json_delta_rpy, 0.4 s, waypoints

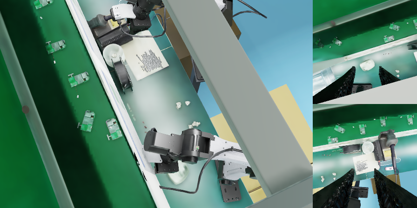R 276 -300 288, 41 2 -91, 8 -100 1, 46. L 269 196 299, 42 1 -91, -5 -100 -3, 53. Camera 279 365 1438, -4 -30 -95, -99 16 -1

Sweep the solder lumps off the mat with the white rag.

{"right": {"position": {"x": 14.7, "y": -7.0, "z": -50.3}, "rotation": {"roll": -10.7, "pitch": 3.1, "yaw": 28.0}, "grip": 0.31}, "left": {"position": {"x": -43.7, "y": -12.9, "z": -45.5}, "rotation": {"roll": 2.5, "pitch": 6.3, "yaw": -19.4}, "grip": 0.55}}
